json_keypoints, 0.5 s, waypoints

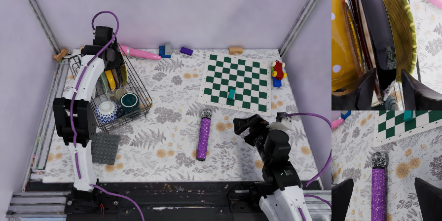R 248 -261 167, 95 6 -31, -14 -80 -59, 86. L 536 240 172, 66 -1 -75, 25 -94 23, 34. Camera -161 46 979, 50 -1 -87, -1 -100 1
{"right": {"points": [134.1, -268.4, 204.5, 255.4, -218.9, 198.0, 240.1, -303.8, 135.7]}, "left": {"points": [456.2, 241.4, 261.9, 542.3, 214.7, 178.1, 528.8, 266.0, 165.6]}}

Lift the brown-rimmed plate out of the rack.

{"right": {"points": [134.1, -268.4, 204.6, 255.5, -218.9, 198.2, 240.1, -303.8, 135.8]}, "left": {"points": [448.5, 255.6, 262.5, 533.5, 239.0, 178.8, 528.8, 257.5, 172.8]}}
